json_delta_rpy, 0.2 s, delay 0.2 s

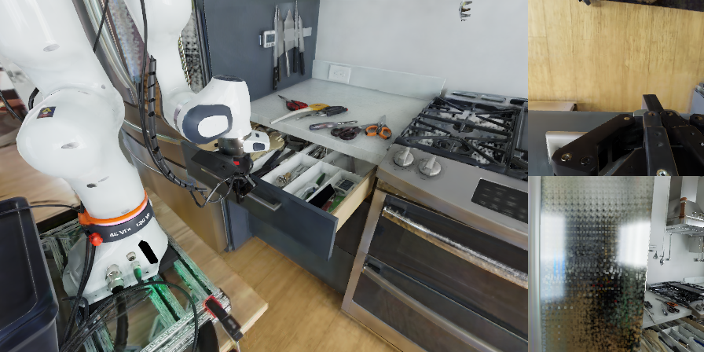R 285 -40 -71, -2 -2 -100, -10 99 -2, 0. Camera -57 -517 426, 55 60 -58, 73 -69 -2

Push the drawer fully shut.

{"arm": {"position": {"x": 13.7, "y": 1.2, "z": 0.3}, "rotation": {"roll": 0.0, "pitch": -0.8, "yaw": 0.1}, "grip": 0.01}}
